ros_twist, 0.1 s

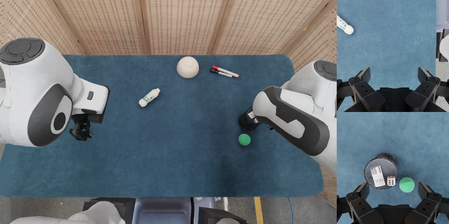R 459 -338 161, -1 -1 -100, -91 -42 1, 85. L 322 261 296, -4 0 -100, -100 -1 4, 85. Camera 167 7 873, 35 4 -94, 12 -99 0

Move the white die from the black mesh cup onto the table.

right_twist: {linear: {x: 0.003, y: 0.002, z: 0.001}, angular: {x: 0.00, y: 0.00, z: 0.00}}
right_gripper: {position: 0.085}
left_twist: {linear: {x: 0.000, y: 0.000, z: 0.000}, angular: {x: 0.00, y: 0.00, z: 0.00}}
left_gripper: {position: 0.085}
